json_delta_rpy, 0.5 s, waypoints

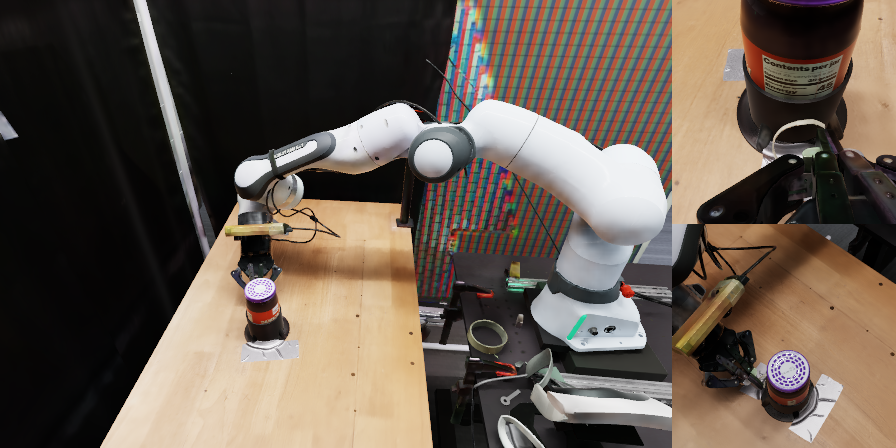R 700 64 34, -20 75 -63, 97 26 0, 1. Camera 413 676 730, 13 -80 -58, -99 -16 0

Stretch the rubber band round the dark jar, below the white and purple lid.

{"arm": {"position": {"x": -0.7, "y": 0.2, "z": 0.3}, "rotation": {"roll": 0.1, "pitch": 0.1, "yaw": 0.1}, "grip": 0.18}}
